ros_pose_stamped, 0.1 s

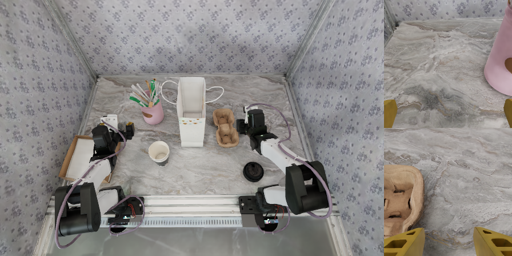R 356 -257 103, 77 2 -64, 5 -100 3, 43. L 334 331 124, 92 2 -39, 1 -100 -3, 93. Camera -166 -11 952, 50 1 -87, 0 -100 -1
right_pose: {position: {x: 0.3555, y: -0.2566, z: 0.1028}, orientation: {x: 0.906, y: 0.026, z: 0.423, w: 0.002}}
right_gripper: {position: 0.0425}
left_pose: {position: {x: 0.3341, y: 0.3314, z: 0.1240}, orientation: {x: -0.833, y: 0.004, z: -0.553, w: 0.014}}
left_gripper: {position: 0.0930}

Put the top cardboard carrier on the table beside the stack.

right_pose: {position: {x: 0.3359, y: -0.2346, z: 0.1103}, orientation: {x: 0.935, y: 0.027, z: 0.354, w: 0.005}}
left_pose: {position: {x: 0.3081, y: 0.3082, z: 0.1287}, orientation: {x: -0.840, y: 0.090, z: -0.534, w: -0.037}}
